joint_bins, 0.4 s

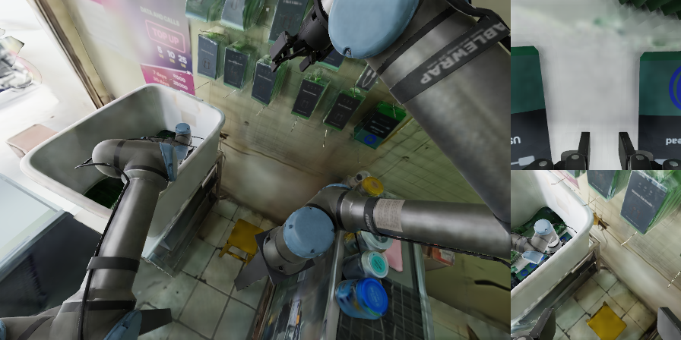R joints -72 -54 -110 -79 84 15, 370 -353 435, 48 3 -88, 2 -100 -2, 88. L joints -109 -181 -41 -50 89 296, 718 -94 -365, -1 0 -100, 70 -71 0, 28. Camera -59 -40 663, 49 -36 -80, -37 -91 19

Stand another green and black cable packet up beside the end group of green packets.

128 128 128 128 128 128 255 128 128 128 128 128 128 82
